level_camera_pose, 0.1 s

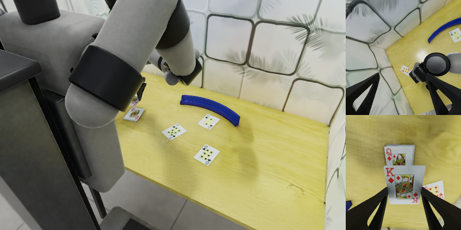R -174 568 829, -2 100 2, -95 -2 30, 60. L -154 242 843, 29 80 52, 48 35 -80, 89. Camera 644, 0 63 78, 100 0 0
R456642457498600502405498530060 L461561461529580552548535420089

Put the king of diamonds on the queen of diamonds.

R457646455499600500405499530053 L462561460
